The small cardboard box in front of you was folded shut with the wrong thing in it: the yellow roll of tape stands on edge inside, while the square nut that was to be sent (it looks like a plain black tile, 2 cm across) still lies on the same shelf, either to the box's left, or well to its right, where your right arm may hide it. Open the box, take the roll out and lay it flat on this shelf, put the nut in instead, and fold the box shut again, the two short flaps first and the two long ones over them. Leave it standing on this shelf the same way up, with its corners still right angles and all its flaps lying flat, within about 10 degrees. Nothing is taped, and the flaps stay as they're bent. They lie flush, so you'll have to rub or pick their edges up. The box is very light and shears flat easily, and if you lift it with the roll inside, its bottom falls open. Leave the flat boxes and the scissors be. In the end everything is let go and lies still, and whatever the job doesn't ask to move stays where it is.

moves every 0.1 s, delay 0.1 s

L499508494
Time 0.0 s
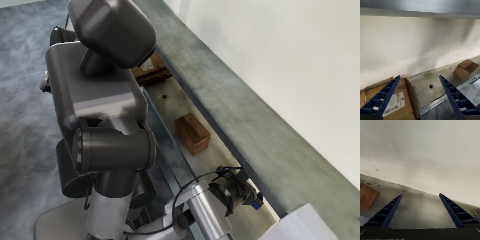C550 R554679330558560555568502426101e456663277 L456648479596528504505497400101e374656421

L498517488
R498500503501497500500e500493488 L501530475499503500495e494499470
R495501507501494500500e500490485 L504537466500505500495e492496465
R486504515503484499500 L515532457499513502481
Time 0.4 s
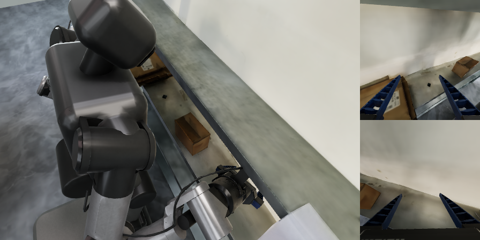C550 R554678331558559557569502427101e456662275 L456655474596527503503499400100e374657415

R480503525506475498500 L526522453500521502483
R478505526506472499500 L533516451501526501472
R477504528507471499500 L535515452501526501480e499495531
R477503530507470499500 L535515452501526501471e499492538
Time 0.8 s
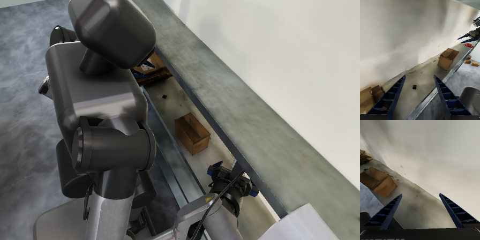C550 R545679342533552579591504459101e461658269 L467666453592530474473499404068e376658417

R478503530507470499500e540494493 L532516449500527502480
R478502531507469499500e545492495 L534515451501527501472
R476504529506469499500 L535514451502527500480e528501547
R477502530507470498500 L534514452502526500473e534498549
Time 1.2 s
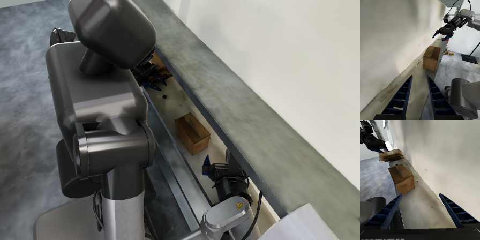C550 R534681354495543590600505503101e477656268 L481672433575532442439500421032e382658432

R477501531508470498500 L532515451501526502481
R484500525506477499500e543491512 L525511464501520501482
R490499518504484500500e534487505 L518506475501514500491e531495526
R495503506500492500500 L509504489501507500500e513492518
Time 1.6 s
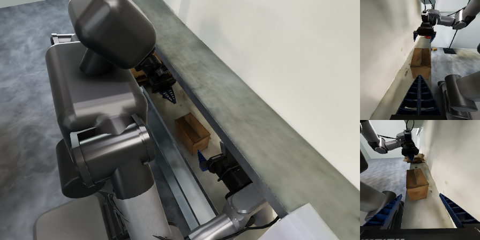C550 R526681365463534586592500540101e493656274 L493677417553533422417500444000e396659447

R498501502 L502502496
hold
hold
hold
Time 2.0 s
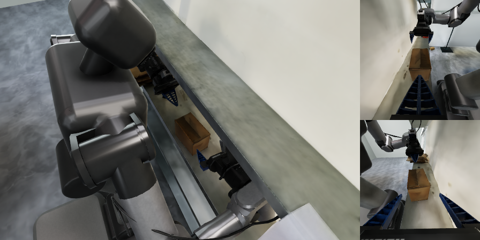C550 R525681366459534585590500544101e497655275 L494678415550534420415500447000e399657450

R496503505502498501500 L501500497498500500500
R493507510504496502500 L503500494497500499500
R487511518508494504500 L506500490495500497500e500498502
R483514524510493506500e511506520 L508500487494500496500e500498502
R482512527508495506500e510503515 L506503488495500498500
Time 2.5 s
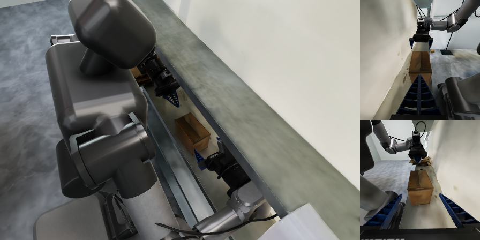C550 R521685371452525584587499550101e498657280 L496678412551528419415500447000e399658450

R485511524504497503500 L506502490496500498500
R486506523504499502495 L506501491497500498500
R487505522503500502495 L505501492497500499500e502499502
R490504517502500502491e504499502 L505502492497500499500e501498504
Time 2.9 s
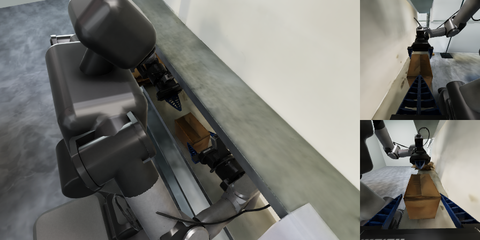C550 R515688380448517584585500553098e500659285 L499679408551523417415500447000e400659449

R492503513502500501493e507495499 L504503493
R495504506500500500488 L504502493498500499500
R497502504500500500491 L504501493
R499500502500500500486 L504501493498500499500
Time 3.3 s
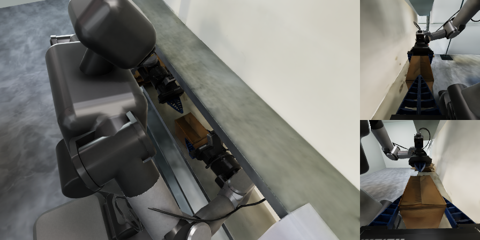C550 R512689385448514584585500552085e501659286 L500679405552520417415500447000e401659449

R499500501500500500489e506494497 L504501493
R499500501500500500487e508493496 L504501495
R499500500500499500487 L503501497499500499500
R500500500500499500487 L502500498
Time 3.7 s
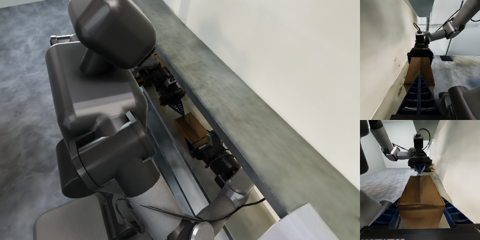C550 R512689385448514584585500552082e502657285 L502680403552518416415500447000e402660448

Le499498503
Le499497504
hold
hold
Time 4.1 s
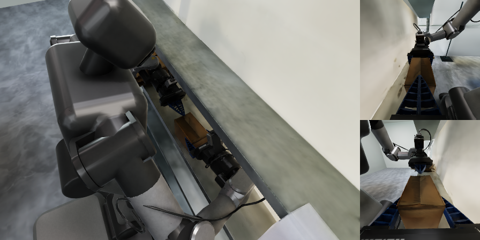C550 R512689385448514584585500553082e502657285 L502680403552517416415500447000e402660449

hold
hold
hold
L500502500
L499504501
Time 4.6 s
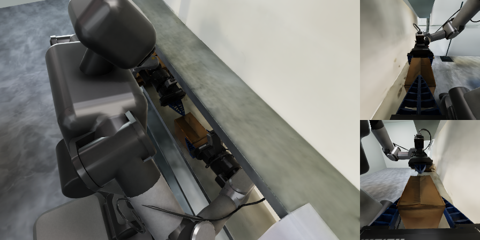C550 R512689385448514584585500553082e502657285 L502680402552517416415500447000e402660449

L499504501
L499503500
L499504499
L499503499
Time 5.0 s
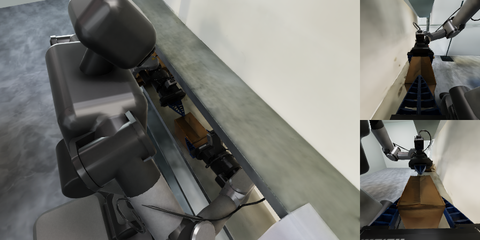C550 R512689385448514584585500553082e502657285 L502681403552517416415501447000e403660448

L499503500
L499504500
L499504500
L499504499
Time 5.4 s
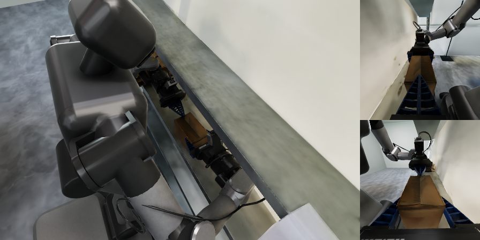C550 R512689385448514584585500553082e502657285 L502682403552517416415501447000e403660448

L499504500
L499504500
L500500500
hold
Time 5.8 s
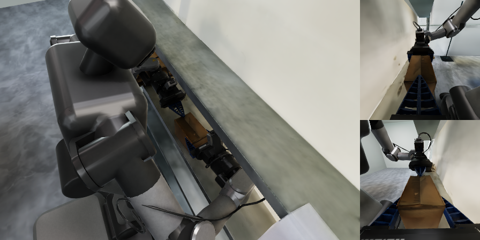C550 R512689385448514584585500553082e502657285 L502683403552516416415501447000e403661448

hold
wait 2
L498500502
L497500505
L493500508
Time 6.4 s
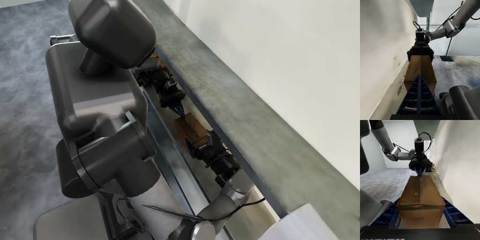C550 R512689385448514584585500553082e502657285 L501683403552517416415500448000e403660448

L491501509
L492503503
L493504497
L496502495e494497502
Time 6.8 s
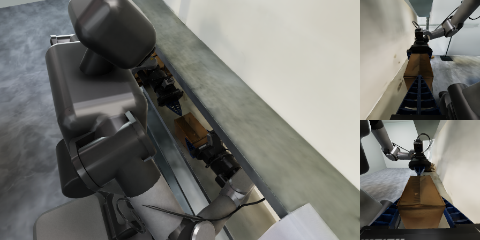C550 R512689385448514584585500553082e502657285 L498683405552517416415500448000e401660448

L500501496e497497503
hold
hold
hold
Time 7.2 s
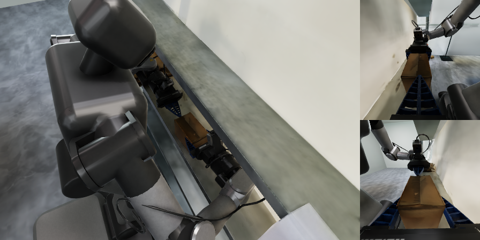C550 R512689385448514584585500553082e502657285 L498684404552517416415500447000e400659449

hold
L501499499
L502500497
L502500496
L502500496
L501500496
L501500496
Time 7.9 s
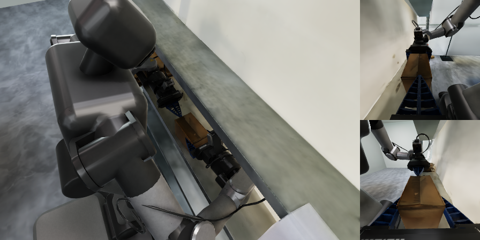C550 R512689385448514584585500553082e503657285 L499684404552517416415500447000e400659449

L500499497
L500499497
L500498497
L500498497
L499496497
R498500501 L499494497
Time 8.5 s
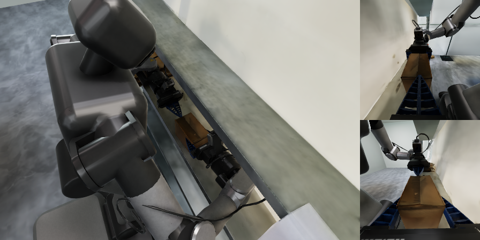C550 R512689385448514584585500553082e503657285 L499684404552518417415500447000e400659449

R498500501 L499493497
L499493497
L498493497
L498493496
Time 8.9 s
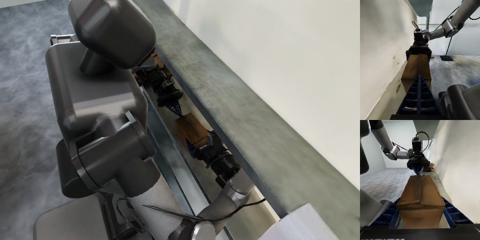C550 R512689385448514584585500553082e503657285 L499682403552518417415500447000e399658449

L498492496
L498492496
L498494497
R498500501 L499497498
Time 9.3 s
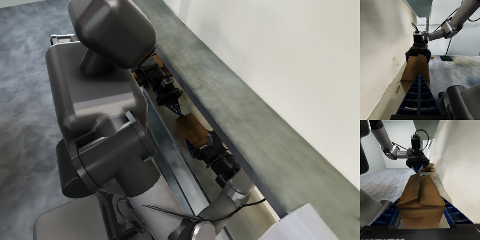C550 R512689385448514584585500553082e503657285 L498680403552518417415500447000e398658450

R498500501 L500498498
R498500501 L500498498
R498500501 L500500500
R498500501
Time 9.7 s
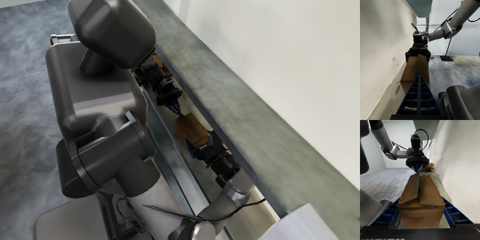C550 R512689385448514584585500553082e503657285 L498680403552518416415500447000e398658450

hold
hold
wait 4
L499499501
L498499503
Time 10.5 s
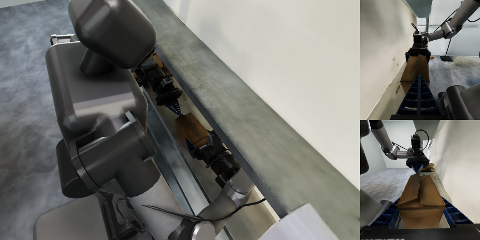C550 R512689385448514584585500553082e503657285 L498680403552517416415500447000e398658450

L501502507
L504506509
L508508509
L510509507
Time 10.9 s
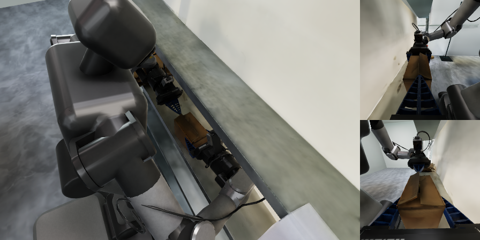C550 R512689385447514584585500553082e502657285 L498681405552517416415500448000e400658450

L509508504
L507506501
L504503499
L502502498
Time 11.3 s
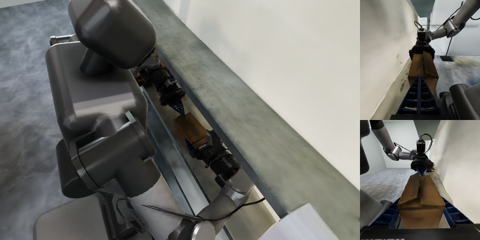C550 R512689385447514584585500553082e502657285 L502683407552517416415500447000e403659450

hold
Le498497503
Le498497503
hold
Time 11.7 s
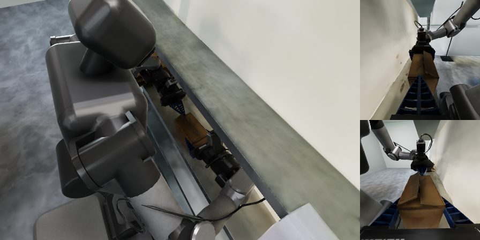C550 R512689385448514584585500553082e502657285 L502684406552517416415500447000e404659451

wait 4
L500500499
L501500498
L502500497
L502500497
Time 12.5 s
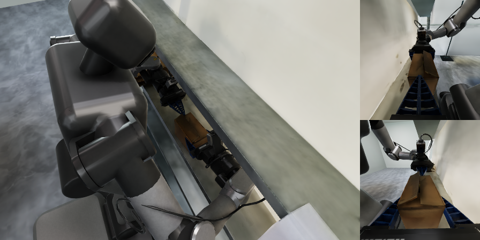C550 R512689385448514584585500553082e502657285 L502684406552517416415500447000e404659451

L501499498
L500498498
L500498498
L500498498
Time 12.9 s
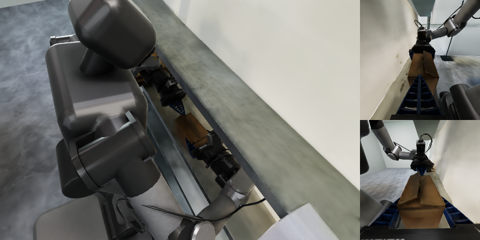C550 R512689385448514584585500553082e502657285 L502684406552517416415500447000e404659451

L501496498
L501494498
L501493499
L501492499
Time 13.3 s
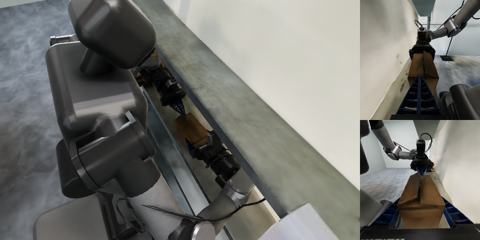C550 R512689385448514584585500553082e502657285 L502684406552518416415500447000e404658451

L502491499
L503491499
L503491499
L504491499
